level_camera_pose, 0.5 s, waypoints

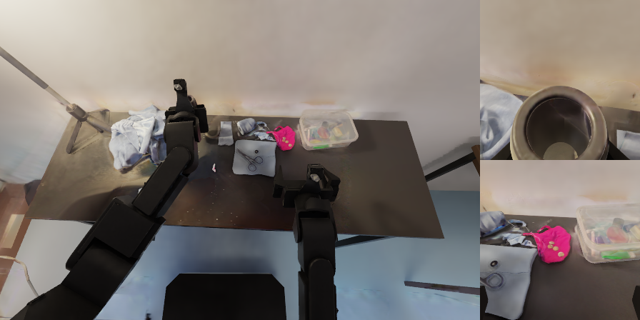R 145 524 217, 3 35 94, 100 -3 -2, 99. L -150 524 404, -8 57 82, 100 1 9, 45. Camera 659, -1 90 43, 100 2 0
R536631304503535594600497498099 L462631351492557582600501509045

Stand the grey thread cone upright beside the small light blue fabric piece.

R537631304503535594600497498099 L448618338493554584600500508039
